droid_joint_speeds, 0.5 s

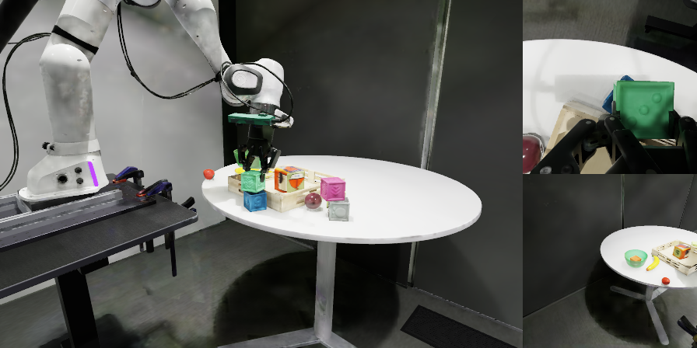R joints -11 28 -28 -125 0 139 -51, 369 -356 96, -27 -6 -96, -25 97 1, 48. Camera -281 -1018 355, 69 67 -26, 70 -72 0

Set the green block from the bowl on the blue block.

[0.00, 0.01, 0.00, 0.00, 0.00, 0.01, 0.00, 0.91]
